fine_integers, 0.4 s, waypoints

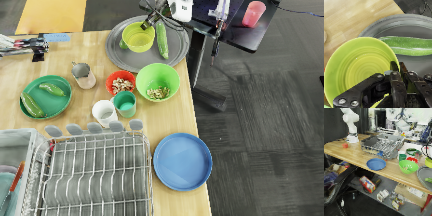R 397 -94 129, 19 -60 -78, -98 -8 -18, 6. Camera 912 284 706, -38 -23 -89, -51 86 0
39744,-9419,12891,19298,-18880,8459,571

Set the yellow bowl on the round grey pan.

38586,-9593,6216,21204,-17388,9820,3
